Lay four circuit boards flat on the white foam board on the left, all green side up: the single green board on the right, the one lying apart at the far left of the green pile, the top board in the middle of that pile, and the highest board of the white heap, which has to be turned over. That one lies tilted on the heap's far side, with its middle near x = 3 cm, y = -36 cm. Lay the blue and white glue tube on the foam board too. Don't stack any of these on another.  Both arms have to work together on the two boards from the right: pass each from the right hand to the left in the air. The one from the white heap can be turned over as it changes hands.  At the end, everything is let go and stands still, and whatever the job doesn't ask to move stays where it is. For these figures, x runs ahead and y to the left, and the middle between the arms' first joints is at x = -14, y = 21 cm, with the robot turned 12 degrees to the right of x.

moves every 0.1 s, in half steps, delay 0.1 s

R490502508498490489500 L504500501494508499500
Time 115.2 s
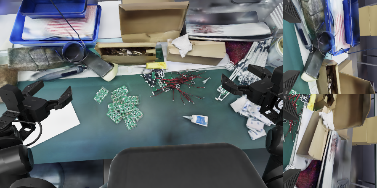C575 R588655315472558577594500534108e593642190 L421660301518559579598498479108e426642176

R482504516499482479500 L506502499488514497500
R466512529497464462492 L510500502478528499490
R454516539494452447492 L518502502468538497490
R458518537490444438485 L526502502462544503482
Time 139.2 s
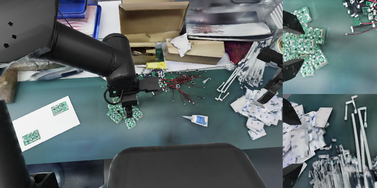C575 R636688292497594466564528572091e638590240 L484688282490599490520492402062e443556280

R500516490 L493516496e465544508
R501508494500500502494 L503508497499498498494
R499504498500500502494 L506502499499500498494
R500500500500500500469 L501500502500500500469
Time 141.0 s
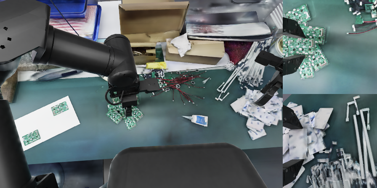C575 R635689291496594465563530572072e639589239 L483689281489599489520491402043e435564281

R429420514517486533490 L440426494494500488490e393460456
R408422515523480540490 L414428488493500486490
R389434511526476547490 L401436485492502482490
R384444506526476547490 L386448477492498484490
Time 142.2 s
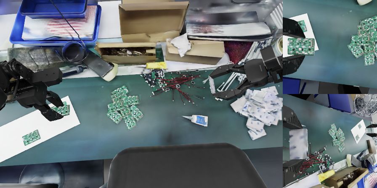C575 R565657296426566491499513599072e643575228 L421666272514596477520475405043e378567221

R446486502510492517490 L451498497
R420482498511490521490 L421510494503490503490
R392474505520488529490 L394520489507486504490
R364468501522484536490 L375544491513478515490
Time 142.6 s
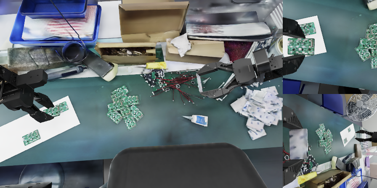C575 R549652297417555492491501600072e641581232 L408667271516597481524477406043e378564215

R366470501521486534490 L387564492516476520490
R368470504521490534490 L424584490516478520490
R368470504521492534490e455608533 L448596496518480521490
R366476503519494531490e445616526 L483582494510490511490
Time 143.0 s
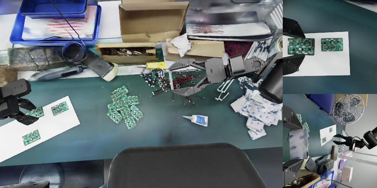C575 R521645298407535491484482597072e636596242 L387682272503600496541495409043e378561212

R367472508519500533490 L500562490503496505490
R372472505521500534490 L500536498
R378476504519502531490 L501524494
R407488501513502524490 L499512498500498500521
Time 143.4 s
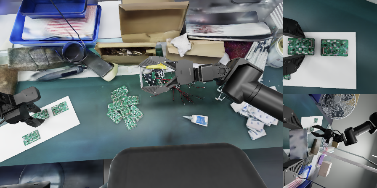C575 R494640300401513495490464593072e623617247 L386692271499600500544500410043e377568213

R436490499508502516490e446554502 L500508498498498500521
R470498503504502507490e472530496 L500504498498500500517
R493498503 L502500500500500500506
R503502505
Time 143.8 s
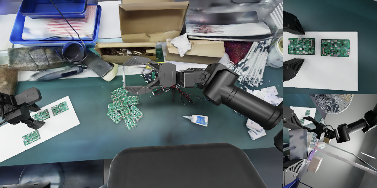C575 R483638299400503496495458591072e613627249 L386694271499600499545500410062e376570213

hold
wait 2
L502482500500498498500
L505466503
L524438512499492487500
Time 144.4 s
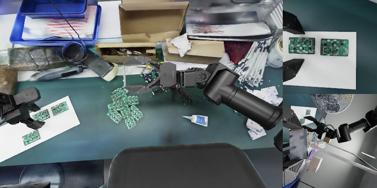C575 R483638300400503496495458591072e613627249 L387692271500600499546499411062e377568212

L550418516498486475500
L566408534500480465500
L584412536498476456500
L588420543497474450500
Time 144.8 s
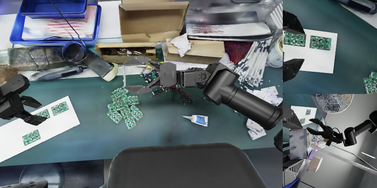C575 R483638300400503496495458591072e613627249 L399676274522598497555485418062e378562210

L592426544498476446500
L599436544497478444500
L599440542493480441500
L601444542491482440500
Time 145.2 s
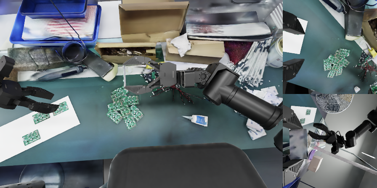C575 R483638300400503496495458591072e613627249 L421660282560580501557459429062e377567210

L599448542491484440500
L600452540489488440500
L598454539485490441500
L601456540483492441500
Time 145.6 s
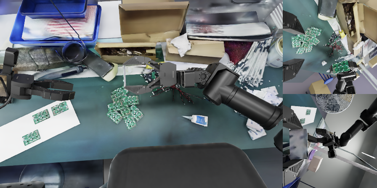C575 R483638300400503496495458591072e613627249 L442649290588547504539431439062e377582214

L604458539481494440500
L602462536478498444500
L599466534477500449500
L575476524485500468500
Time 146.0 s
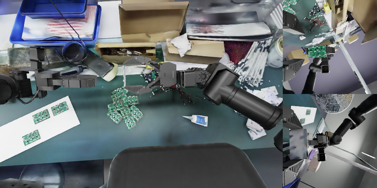C575 R483638300400503496495458591072e613627249 L464640297600507502507412452062e381604222

L551492512491500486500
L523496505497500495500
L508500500
hold
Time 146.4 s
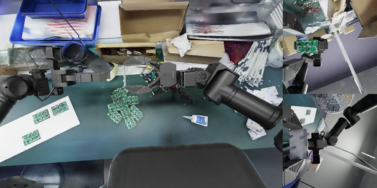C575 R483638300400503496495458591072e613627249 L473638300600496502497410457062e386612226

hold
L516502500
L529502499500498502500
L548498495
L561498494498498501500
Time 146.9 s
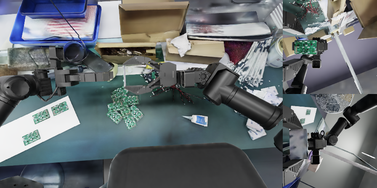C575 R483638300400503496495458591072e613627249 L477639300600497503499409457062e386613226

L555496494
L538496497
L523498499
L515498499
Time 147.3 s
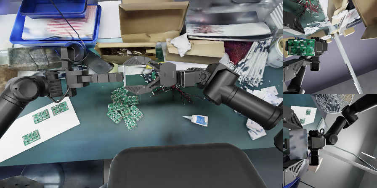C575 R483638300400503496495458591072e613627249 L486638299600498504500409458062e388616226

L508498500500500500467
L506498499500500500467
L504498499500500500476
L502500499500500498487
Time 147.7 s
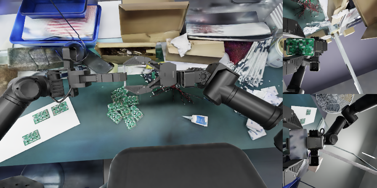C575 R483638300400503497495458591072e613627249 L488638299600498504500409458043e388617226

L502500499500500498487
L502498499500500500487
hold
hold
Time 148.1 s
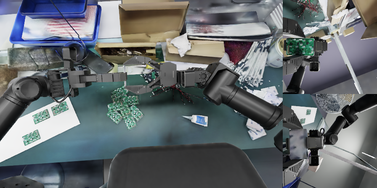C575 R484638300400503497495458591072e613627249 L488638299600498505500409458043e388617226

hold
hold
R500500498500500500520
R500500498500500500520
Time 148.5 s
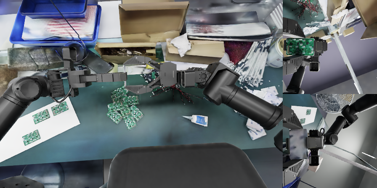C575 R483638300400503497495458591073e613627249 L488638299600498505500409458043e388617226

R502500500500500500517
R502502500500500500507
R522500501 L479504503499502504490
R544500504499502498500 L458504503500504508490
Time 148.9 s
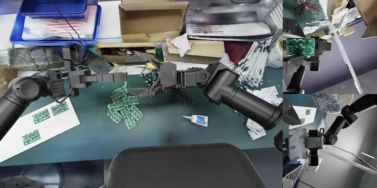C575 R484638300400503496495458590091e614626248 L488638299600498504500409459043e388616227

R587502514491508494500 L422508506501508531490
R617498519485510492500 L398510507501516548490
R633504529480514487500 L382506511506520555490
R636504534478516487500e568422454 L386508506507522557490
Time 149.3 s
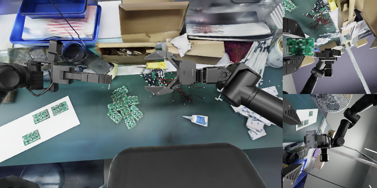C575 R502638303400507501499466594091e625617243 L471642298597524493519411458043e385607230

R637504538477518486500e560418456 L387512498507524557490
R636506540475520486500 L391514493508526553490
R636506540475518484500 L391520483510528552490
R636506540475516484500 L387526473510528552490
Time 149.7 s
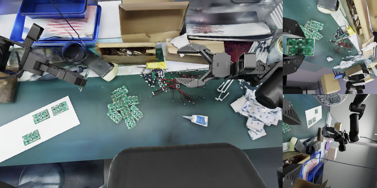C575 R530638311402517512509483598091e637599236 L447647296576561479544427448043e383597235

R633506539477516484500 L383532466511528550490
R629506538481516485500 L382536462512528546490
R596504529486512491500 L383540454513526542490
R567502520489508493500 L386544451512524538490
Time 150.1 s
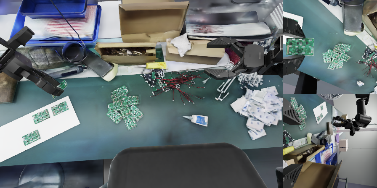C575 R556639318406528519519497598091e641584233 L421654290544586474555451432043e380589229

R531502509495502497500 L387548449513522532490
R511500505 L388552445515520530490
L389556441516518528490
L395558438515516524490
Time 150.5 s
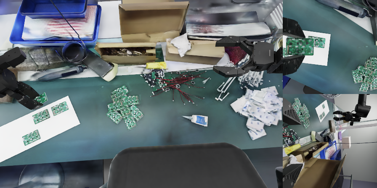C575 R562639320407531520521501598091e642582232 L397664280518596481552474419043e376582215

L398566435516512518490
L401570434517510514490
L410576436514506511490
L420582440512504509490
